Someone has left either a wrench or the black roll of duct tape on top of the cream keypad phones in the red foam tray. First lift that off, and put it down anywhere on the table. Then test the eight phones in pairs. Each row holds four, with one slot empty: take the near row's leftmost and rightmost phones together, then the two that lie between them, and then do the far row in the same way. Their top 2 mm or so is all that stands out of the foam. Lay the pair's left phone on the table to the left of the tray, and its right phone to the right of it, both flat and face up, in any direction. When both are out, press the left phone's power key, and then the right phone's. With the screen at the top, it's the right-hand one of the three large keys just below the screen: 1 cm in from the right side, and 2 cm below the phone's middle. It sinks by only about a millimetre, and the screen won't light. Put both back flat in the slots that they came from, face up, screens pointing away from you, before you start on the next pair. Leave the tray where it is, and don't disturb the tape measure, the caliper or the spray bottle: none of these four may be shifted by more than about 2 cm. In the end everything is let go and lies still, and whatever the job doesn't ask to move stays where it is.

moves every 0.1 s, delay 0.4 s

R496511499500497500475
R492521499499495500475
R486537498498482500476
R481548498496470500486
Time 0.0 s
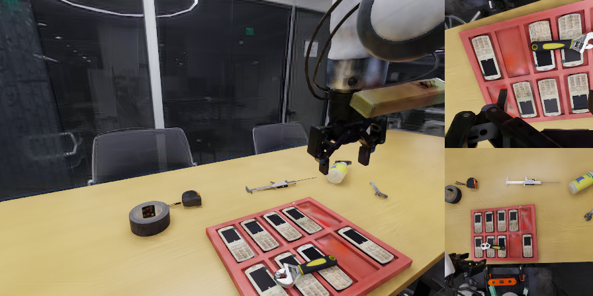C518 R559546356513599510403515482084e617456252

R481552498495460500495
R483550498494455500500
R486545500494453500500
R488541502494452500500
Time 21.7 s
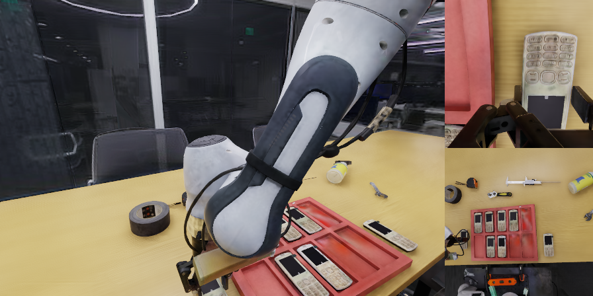C518 R490614343502600499410501457055e564464312

R496500501
hold
hold
hold
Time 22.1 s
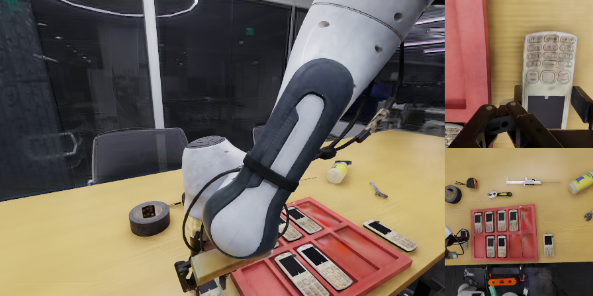C518 R489614343501600499410501457055e563464312

hold
hold
R500499499500500500514
R500499499500500500512
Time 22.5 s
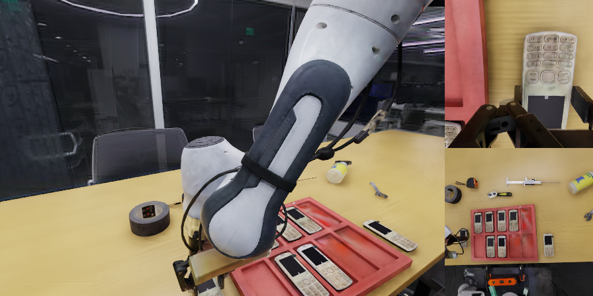C518 R488614344501600500410500457055e563465313

R500494499500500500512
R501489499500500500506
R507486498
R514483496
R522485493500500500460
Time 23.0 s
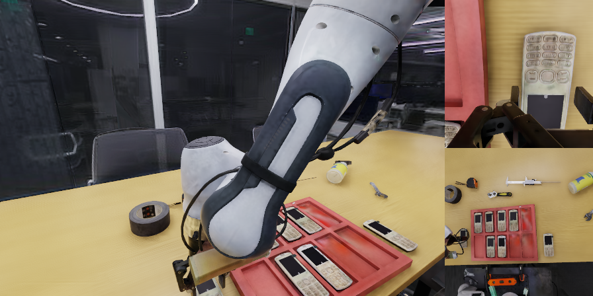C518 R488614344501600500410500457064e563465313

R528488491500499499460
R528493490500499499460
R524497492500499499460
R518498494500499500460
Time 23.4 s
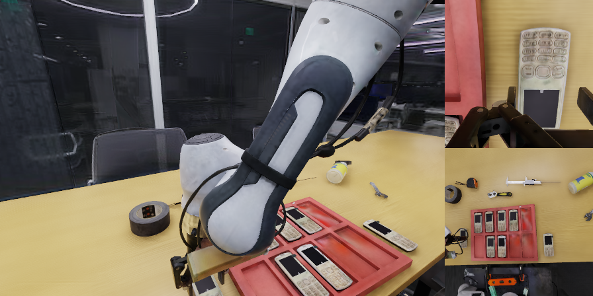C518 R487612344499600500410500457066e564464312

R513497496500500500461
R510496497500500500470
R509495498500500500479
R509495498500500500487
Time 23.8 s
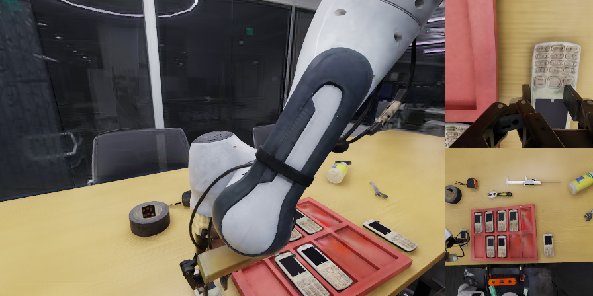C518 R492611342501600500410501457034e566462311

R509495498
R508495498
R505496498
R503497499
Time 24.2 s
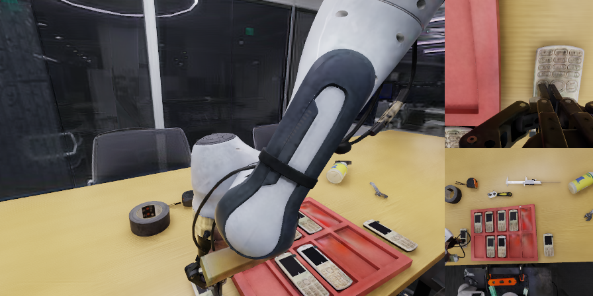C518 R493612342501600500410501457002e567462311

hold
hold
hold
R498502500
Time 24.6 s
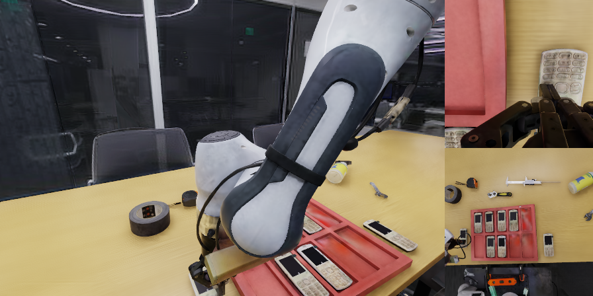C518 R495610341501600500410501457000e568461310

R498502500
R499502500
R499502500
R499502501
R499502501
R499502500
R497504501
R495507502
R495509502
R496509502
R496509502
R496508503
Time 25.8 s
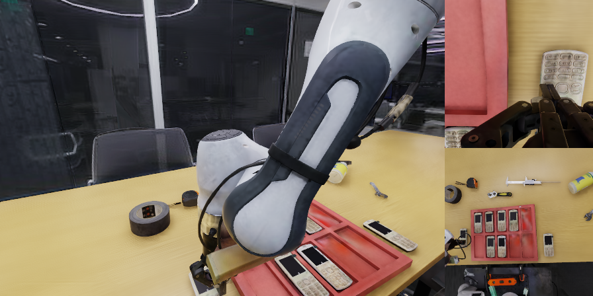C518 R495610341501600500410501457000e569460310

R496508503
R496508504
R496506504
R496506504
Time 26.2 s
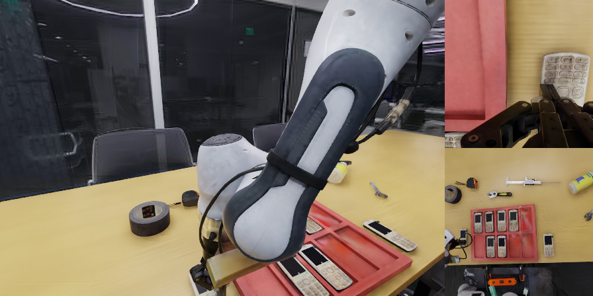C518 R495612341500600500410500457000e568461311

R496506504
R496506504
R496506504
R496506504
R497506503
R498506503
R499506502
R500506502
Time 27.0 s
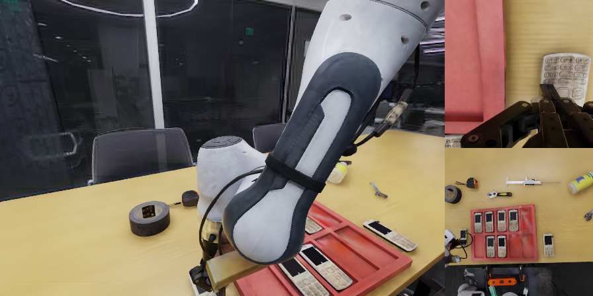C518 R495613341500600500410500457000e567462311

R500506502
R500505502
R500505501
R501505501
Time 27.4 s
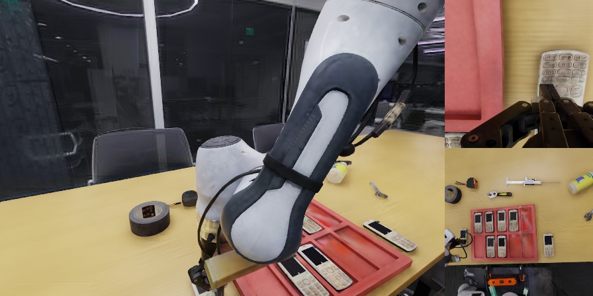C518 R494613341500600500410500457000e567462311

R501505501
R501505501
R501505501
R501496501
R502487501
R518476507
R534466512
R562466519
R584467521
R599474521
R604479520
R603483518
R600485517
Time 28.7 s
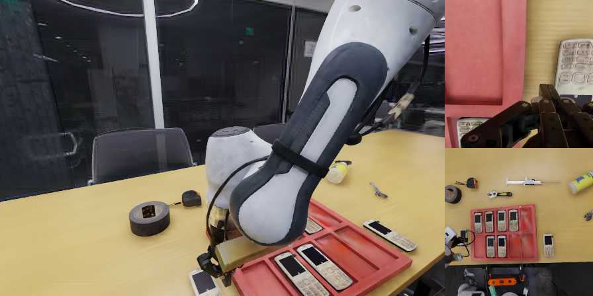C518 R501609347500600500410500456000e572459311

R597487517
R595487517
R593488517
R592489518
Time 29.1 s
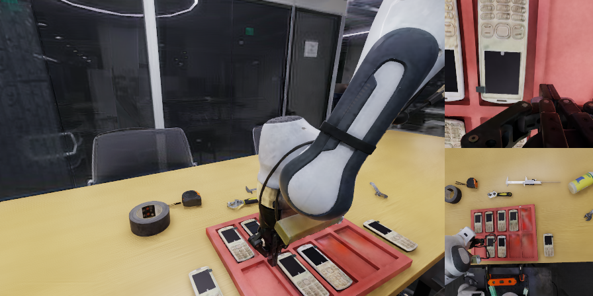C518 R530606358502600500410502456000e586453309

R590489518
R589490519
R588491519
R587492520
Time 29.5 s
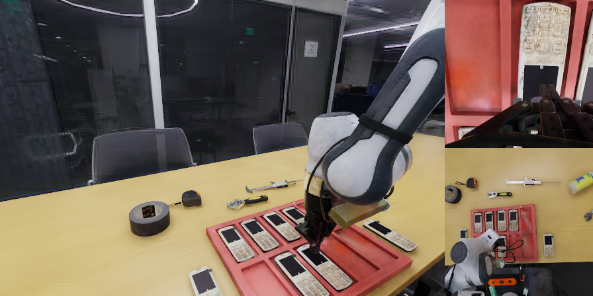C518 R559606367503600499410502457000e596450307

R586492520
R584493523
R581495525
R580499526
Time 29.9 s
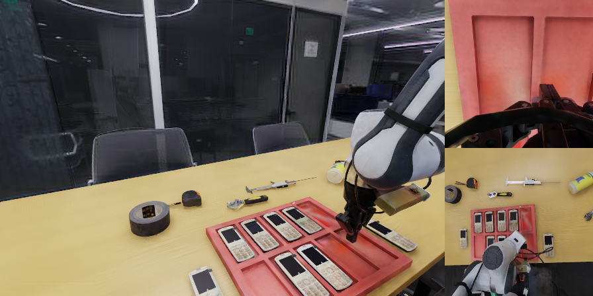C518 R588605375502600499410502457000e604450306

R565508521
R551517517
R527523510497500501500
R510527505
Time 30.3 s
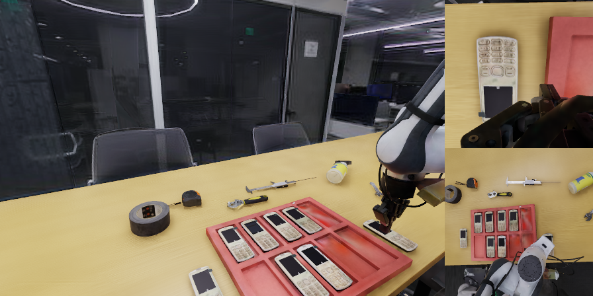C518 R616603383501600502410502457000e609450308

R499520503
R495512503
R495504503
R496498503
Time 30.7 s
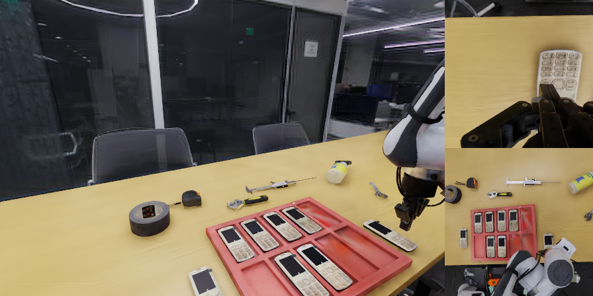C518 R633607388501600501410501457000e610453317

R496496502
R496496501
R495496500
R496496500
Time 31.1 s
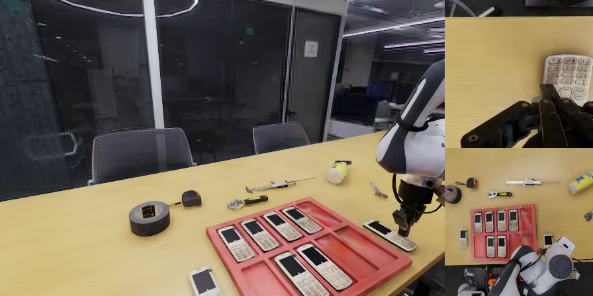C518 R633612388502600499410501456000e608456323

R497496499
R497496499
R498497499
R498498498
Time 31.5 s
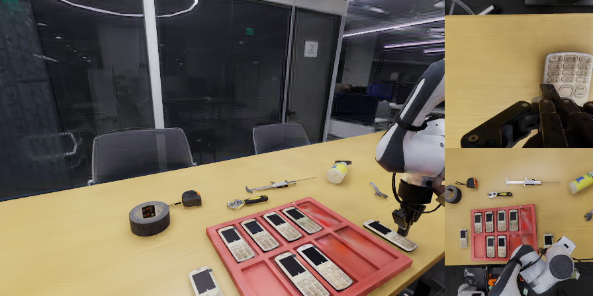C518 R632612389501600499410501457000e608456323

R498499496
R499500496
R499500496
R499500498
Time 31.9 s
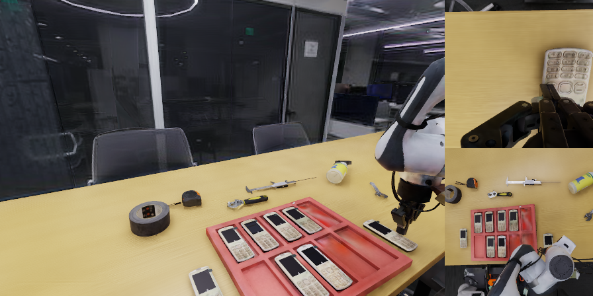C518 R632611389501600500410501457000e608455323

hold
hold
hold
R500503501
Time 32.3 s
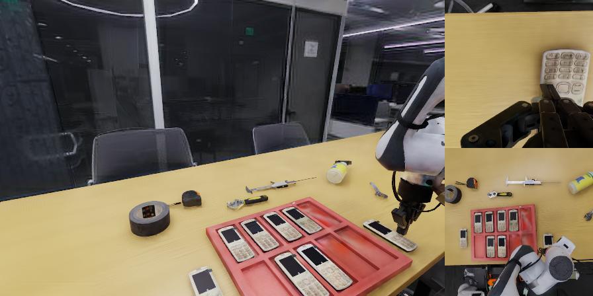C518 R632611389500600500410500457000e608455322

R501505502
R501507502
R502509502
R502510502
R503511502
R504513503
R504513503
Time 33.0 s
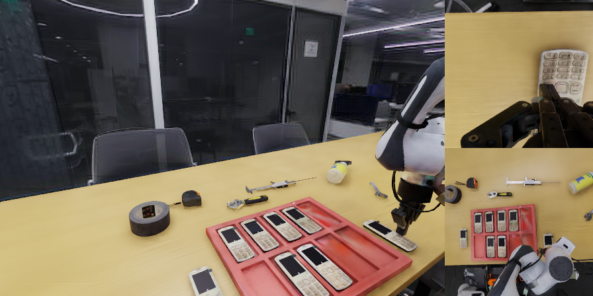C518 R631611389500600500410500457000e608455322

R505512504
R505510506
R506510506
R506509506
